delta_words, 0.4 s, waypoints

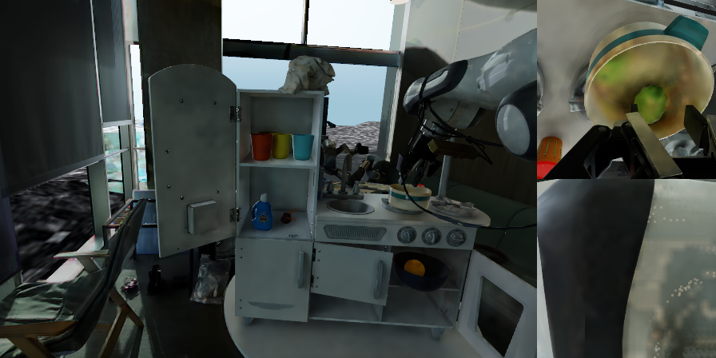R 458 213 918, -18 94 30, -98 -14 -16, 47. Camera 318, 1 23 97, 100 -3 0

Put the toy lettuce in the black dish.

R left 7 down 54 away 14 tipnear 3 cw 3 tipright 1 open 1
